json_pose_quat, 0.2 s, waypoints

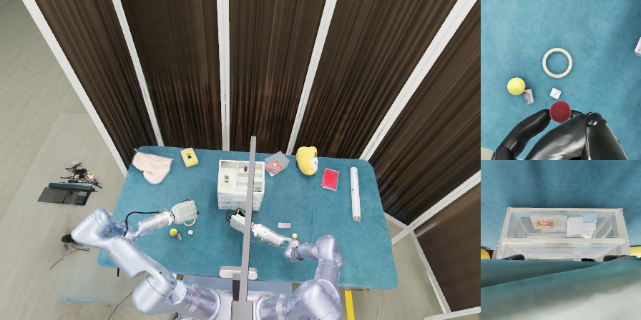R 437 27 106, 82 5 -57, -7 100 -1, 90, tips -11 82 131, -18 155 138, -23 80 86, -37 79 75, -49 78 59. L 375 260 164, 13 4 -99, 37 -93 1, 17, tips 22 94 106, 44 114 131, 40 80 83, 47 80 63, 64 78 56. Camera -137 0 1352, 57 4 -82, 9 -100 2
{"right": {"position": [0.437, 0.027, 0.106], "rotation": [0.462, -0.031, 0.886, 0.012], "gripper": 0.090, "thumb": [-0.011, 0.082, 0.131], "index": [-0.018, 0.155, 0.138], "middle": [-0.023, 0.080, 0.086], "ring": [-0.037, 0.079, 0.075], "little": [-0.049, 0.078, 0.059]}, "left": {"position": [0.375, 0.260, 0.164], "rotation": [0.008, -0.980, -0.188, -0.068], "gripper": 0.017, "thumb": [0.022, 0.094, 0.106], "index": [0.044, 0.114, 0.131], "middle": [0.040, 0.080, 0.083], "ring": [0.047, 0.080, 0.063], "little": [0.064, 0.078, 0.056]}}

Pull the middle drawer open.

{"right": {"position": [0.448, 0.028, 0.107], "rotation": [0.462, -0.030, 0.886, 0.012], "gripper": 0.089, "index": [-0.018, 0.154, 0.138]}, "left": {"rotation": [0.007, -0.980, -0.188, -0.068], "gripper": 0.007}}
